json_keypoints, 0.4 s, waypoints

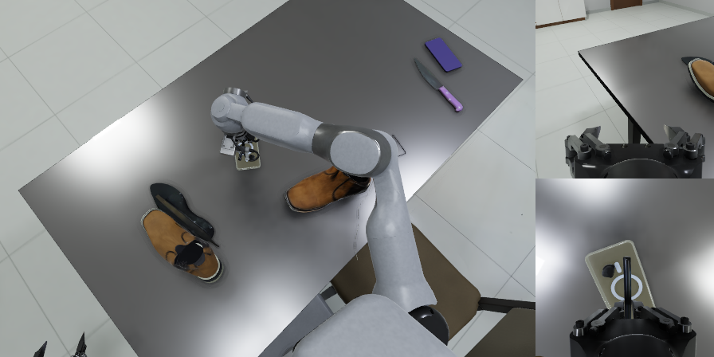R 669 -222 65, 20 -19 -96, 71 70 1, 10. L 416 455 132, 75 -30 -59, -36 -93 0, 88. Camera 146 36 1104, 33 -22 -92, -56 -83 0
{"right": {"points": [644.5, -199.3, 180.7, 657.9, -232.9, 65.3, 679.2, -211.8, 65.5]}, "left": {"points": [325.7, 491.0, 202.6, 396.3, 405.1, 132.2, 435.5, 505.5, 131.7]}}

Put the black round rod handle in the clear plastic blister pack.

{"right": {"points": [643.9, -199.4, 144.0, 660.4, -230.0, 28.7, 674.6, -215.9, 28.7]}}
